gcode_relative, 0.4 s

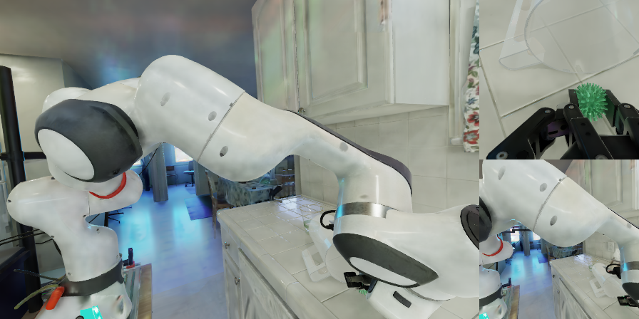R 577 -334 39, 35 62 -70, 87 -49 0, 31. Camera 141 -602 388, 44 90 -7, 89 -44 -7

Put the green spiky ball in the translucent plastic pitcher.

G91 G1 X-0.1 Y-0.5 Z0.1 A0.0 B0.0 C0.0 S0.2
